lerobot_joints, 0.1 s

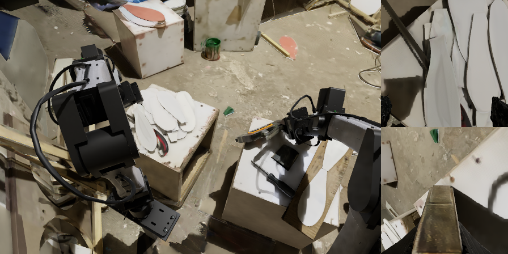R joints 15 116 75 -15 -25 58, 448 -34 45, 37 54 -76, -45 -61 -65, 25. L joints 50 81 57 -48 17 -4, 227 427 104, 41 3 -91, 71 -63 30, 86. Camera -124 4 704, 51 28 -81, 48 -87 0
{"right_j1.pos": 15.1, "right_j2.pos": 115.7, "right_j3.pos": 74.6, "right_j4.pos": -15.4, "right_j5.pos": -25.4, "right_j6.pos": 58.4, "right_grip.pos": 26, "left_j1.pos": 50.0, "left_j2.pos": 80.8, "left_j3.pos": 56.6, "left_j4.pos": -48.2, "left_j5.pos": 16.8, "left_j6.pos": -4.1, "left_grip.pos": 91}

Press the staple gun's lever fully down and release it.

{"right_j1.pos": 15.7, "right_j2.pos": 116.0, "right_j3.pos": 73.0, "right_j4.pos": -5.9, "right_j5.pos": -29.7, "right_j6.pos": 60.1, "right_grip.pos": 0, "left_j1.pos": 50.0, "left_j2.pos": 83.9, "left_j3.pos": 54.7, "left_j4.pos": -38.5, "left_j5.pos": 17.0, "left_j6.pos": -9.6, "left_grip.pos": 91}
